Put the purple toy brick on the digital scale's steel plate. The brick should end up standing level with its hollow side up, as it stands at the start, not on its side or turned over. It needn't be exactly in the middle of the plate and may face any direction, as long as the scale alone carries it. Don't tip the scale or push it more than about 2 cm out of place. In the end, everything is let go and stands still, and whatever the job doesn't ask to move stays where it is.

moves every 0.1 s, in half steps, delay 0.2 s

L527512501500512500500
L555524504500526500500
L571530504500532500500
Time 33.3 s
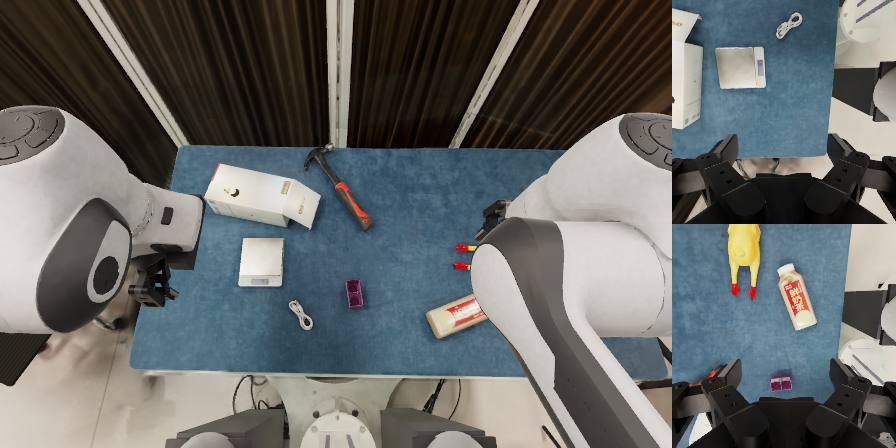C566 R564640294498600501499501400085e565557175 L440641294498600499497499400085e439556176

L588542505499538498500
L595550505497540497500
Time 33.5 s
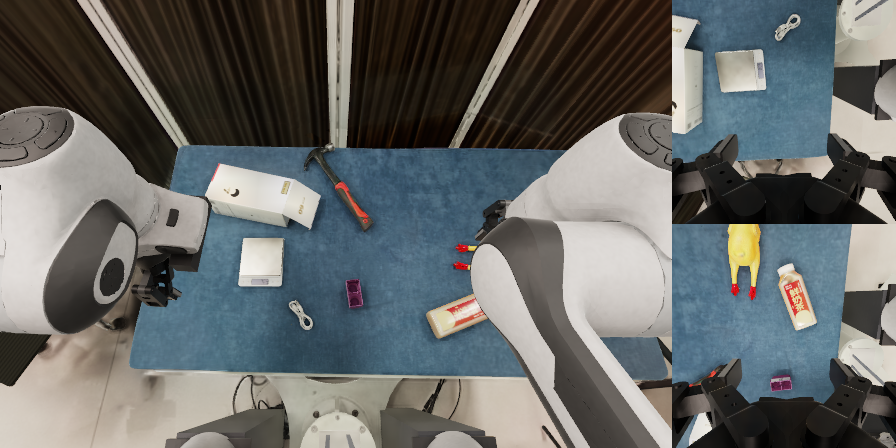C566 R564640294498600501499501400085e565557175 L443642294498600500492500400085e438556176

L588548505497538497500
L588552505497538497495
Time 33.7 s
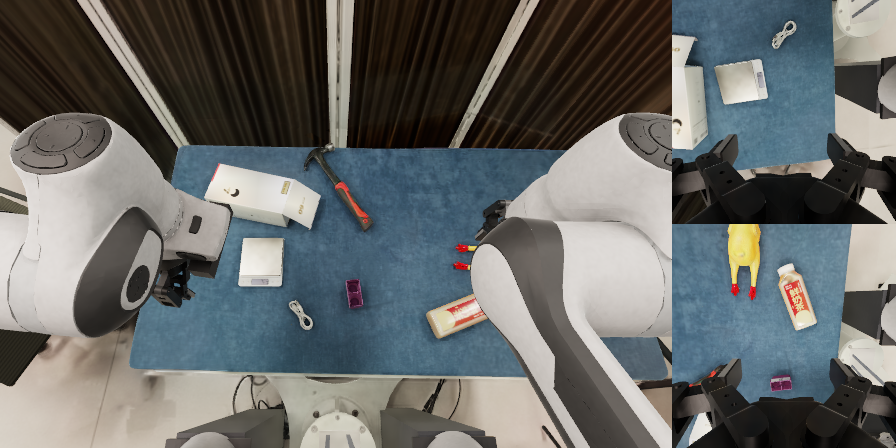C566 R564640294498600501499501400085e565557175 L449643295497600500483500401085e437556177

L590552506497540497495
L585550505497538497495
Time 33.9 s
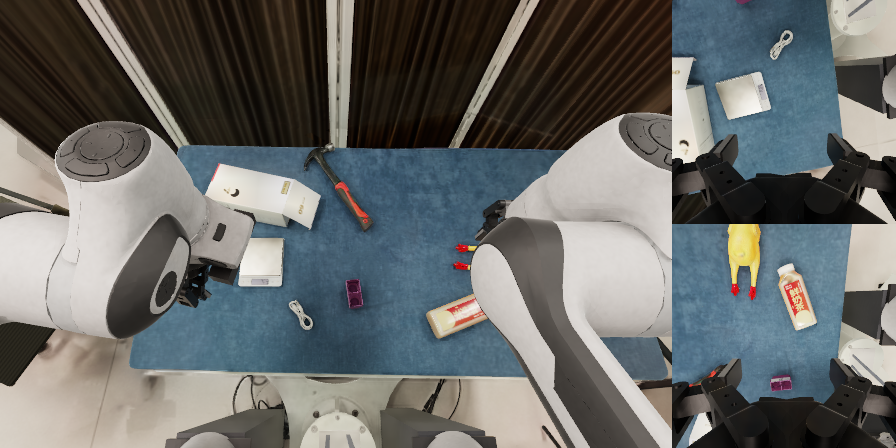C566 R564640294498600501499501400085e565557175 L455646295497600501474500404085e436555179

L586552504497540497500
L589554504496540495500
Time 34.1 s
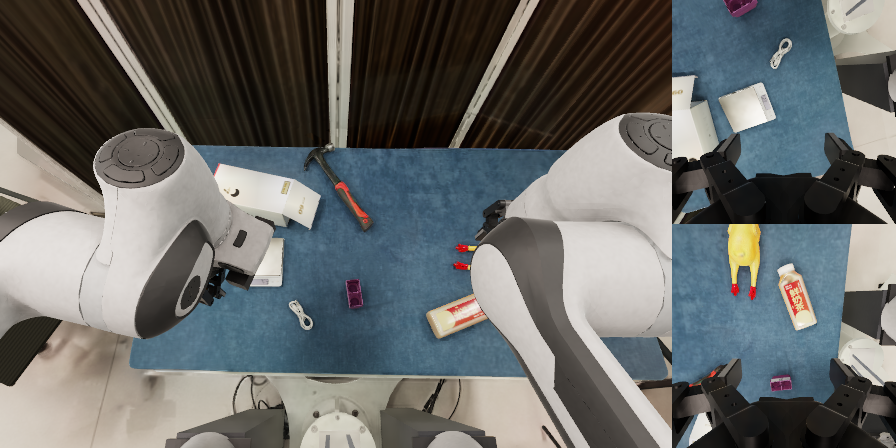C566 R564640294498600501499501400085e565557175 L461649295497600501465500406080e436554182

L583552504496538495500
L585554502495538497500
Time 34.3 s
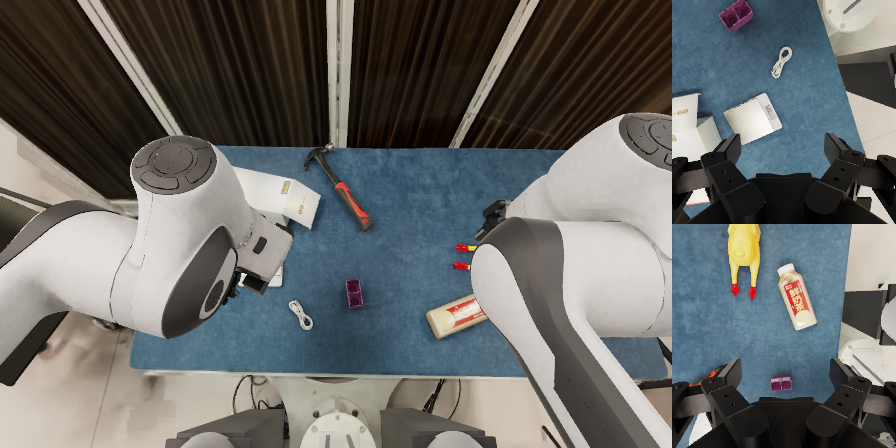C566 R564640294498600501499501400085e565557175 L467652296497600501456500410080e436553185

L589556504496540498500
L583552504496538498500
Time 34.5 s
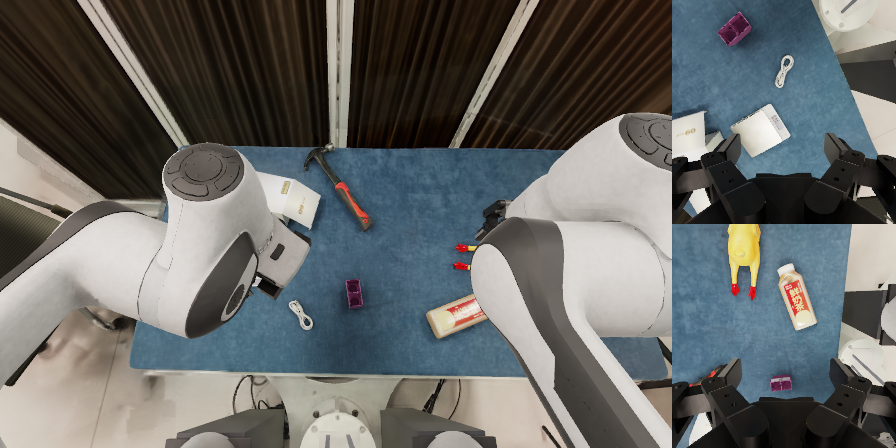C566 R564640294498600501499501400085e565557175 L472655296498600501447500415080e436552189

L589554507496538498495
L590556508495540497495
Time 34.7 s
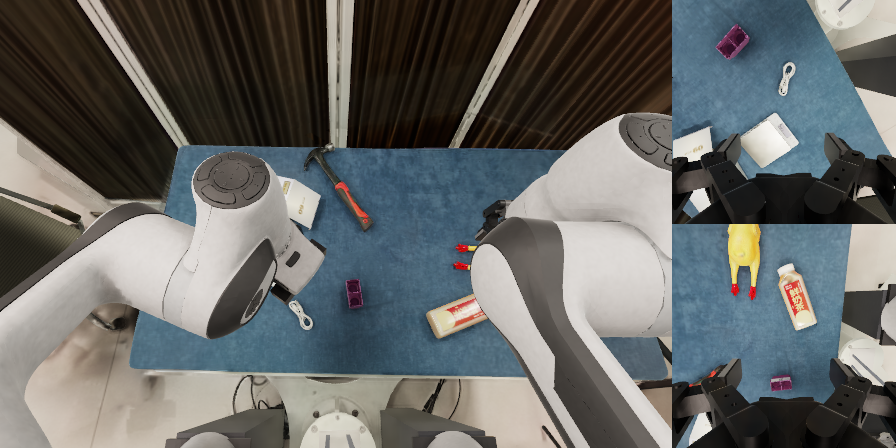C566 R564640294498600501499501400085e565557175 L478658296498600502440500420080e437551193

L584552508495538497495
L584558508495538497500
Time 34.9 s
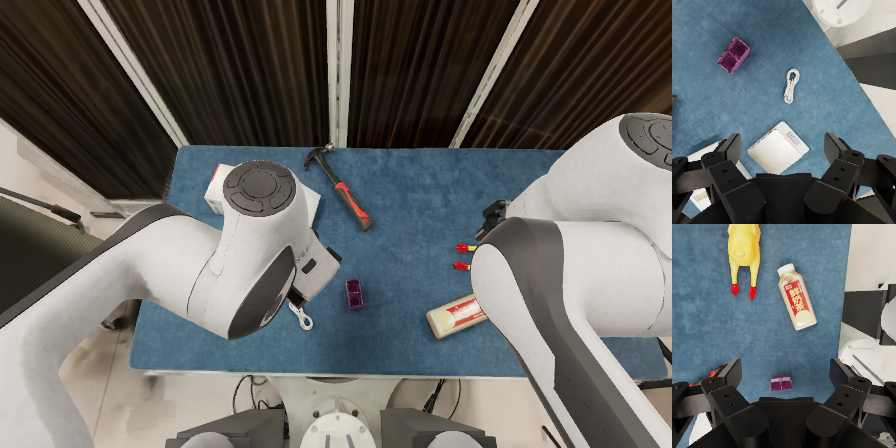C566 R564640294498600501499501400085e565557175 L483662296498600502432500426077e438550197

L587562508495540497500
L582560508495536497500
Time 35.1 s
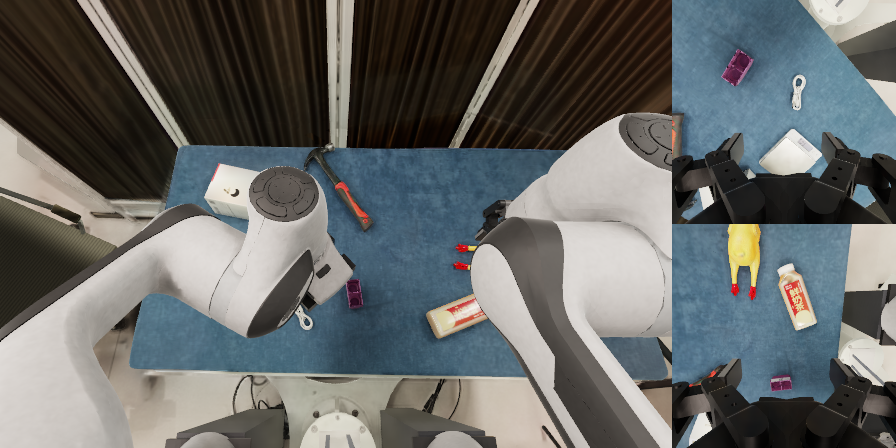C566 R564640294498600501499501400085e565557175 L489665297498600502426500433075e440549202

L582566508496538498500
L582570508496540498500
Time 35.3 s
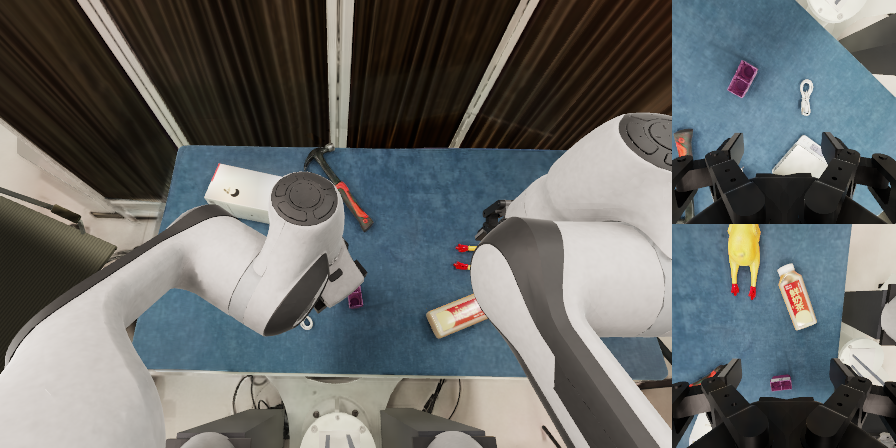C566 R564640294498600501499501400085e565557175 L494669297498600502420500440074e442549206

L573566507496538498500
L569574508497540500495
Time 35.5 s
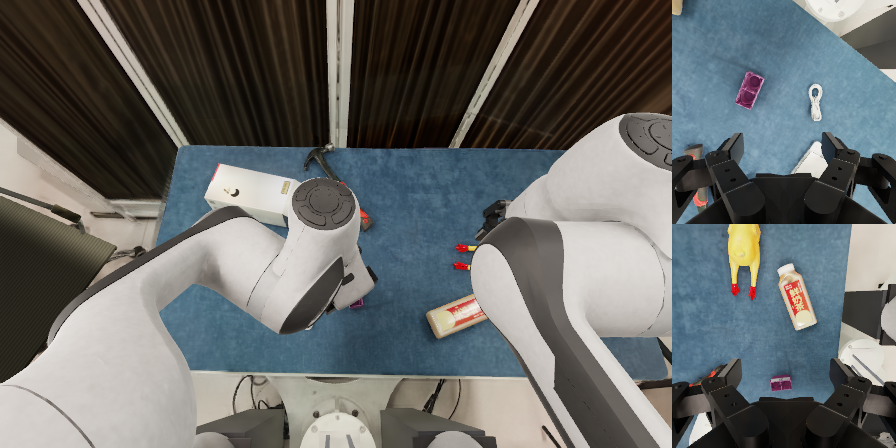C566 R564640294498600501499501400085e565557175 L499673297499600501415500448074e444549212

L562578509497540500495
L556576508498538501500
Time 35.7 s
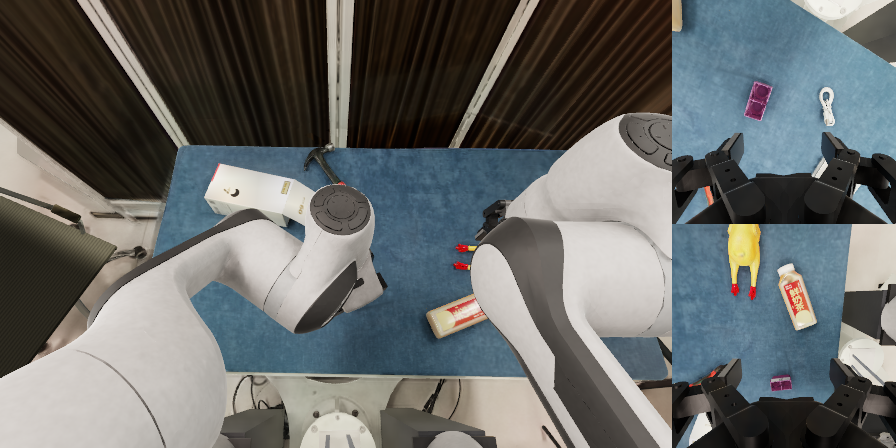C566 R564640294498600501499501400085e565557175 L505677297500600501410500456074e447549217

L542560507498528501500
L532554507498524501500
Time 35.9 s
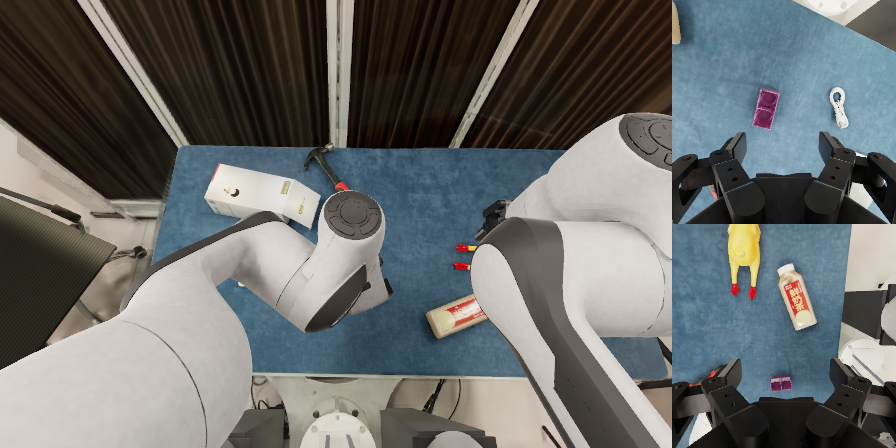C566 R564640294498600501499501400085e565557175 L509682298500600501407501464070e450550222

L524548506498522501500
L518544506500522500500
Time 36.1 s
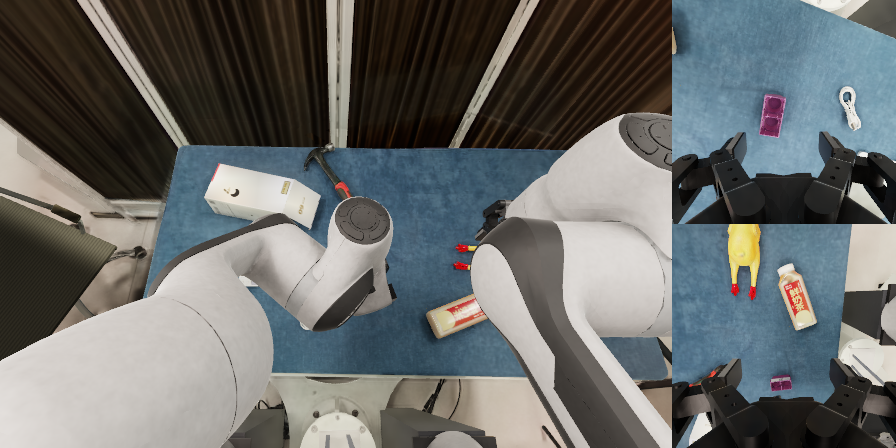C566 R564640294498600501499501400085e565557175 L511686298500600500404500470070e452551226

L517542504500520500500
L515538503500518500500
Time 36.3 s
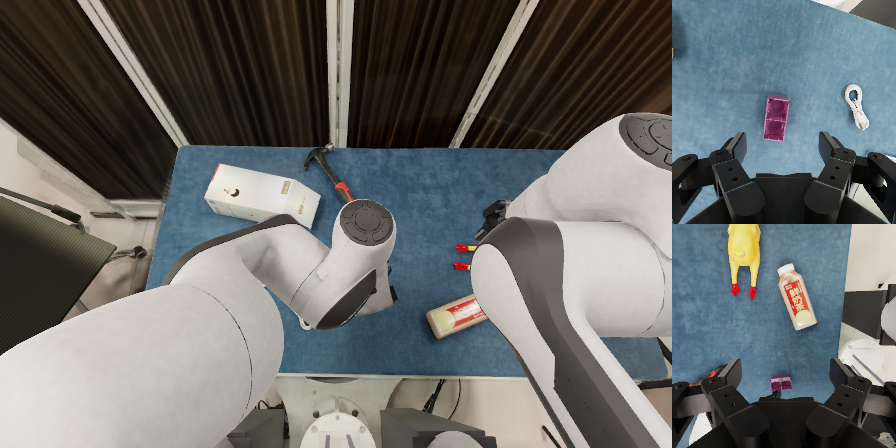C566 R564640294498600501499501400085e565557175 L513689298500600500403500475070e454552229

L515534503500516500500
L514530504500514500500
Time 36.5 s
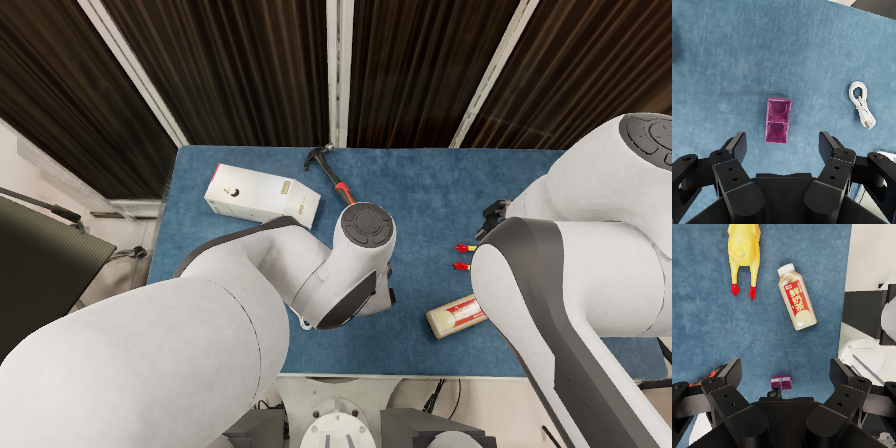C566 R564640294498600501499501400085e565557175 L513691298500600500402500479070e455553231

L514530504500514500500
L513530503498514501500
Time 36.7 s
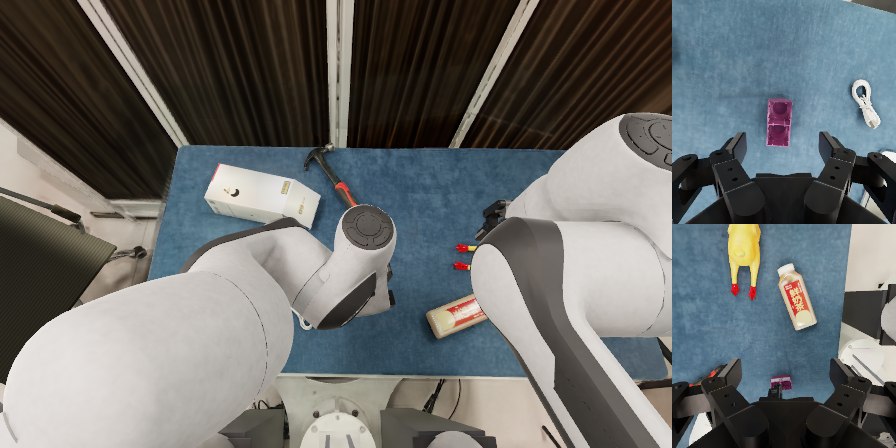C566 R564640294498600501499501400085e565557175 L514693298501600500402501481070e456553233

L513526503498512501500
L511520501500508500500
